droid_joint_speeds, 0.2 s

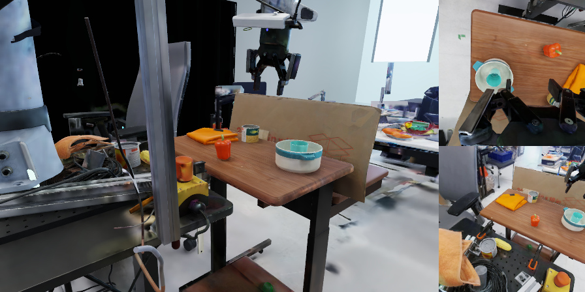R joints -1 14 -18 -118 12 128 -39, 547 -153 203, -2 11 -99, -22 97 11, 68. Camera 17 -674 268, 56 78 -28, 81 -58 0

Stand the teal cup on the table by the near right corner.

[-0.08, 0.40, 0.02, 0.32, 0.04, 0.11, -0.05, 0.23]
